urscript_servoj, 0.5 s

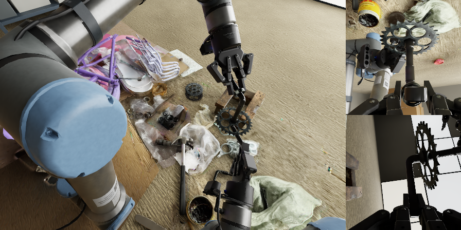R joints -23 -119 -146 94 52 -92, 445 -28 295, 88 46 14, -7 -15 99, 13. L joints -79 -103 -67 -135 51 -40, 494 88 440, -32 -71 -63, 90 -44 4, 32. Camera 135 -7 779, 40 39 -83, 71 -71 1
servoj([-0.4051, -2.0739, -2.5420, 1.6482, 0.8989, -1.6013]) # right
rq_move(218) # right
servoj([-1.3852, -1.7956, -1.1644, -2.3622, 0.8831, -0.7050]) # left
rq_move(163) # left

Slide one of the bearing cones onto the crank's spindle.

rq_move(255) # right
servoj([-1.5781, -1.6681, -1.2152, -1.9684, 1.2020, -1.1024]) # left
rq_move(255) # left
